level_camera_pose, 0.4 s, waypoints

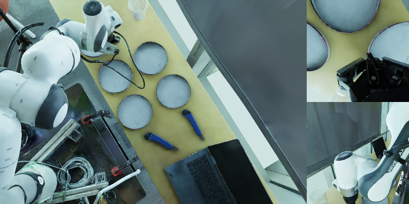R -217 1138 451, 0 100 0, -98 0 21, 3. Camera 1185, 0 99 14, 100 0 0
R446784363500600500402500521003

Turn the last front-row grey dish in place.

R445785374500600500405500469000
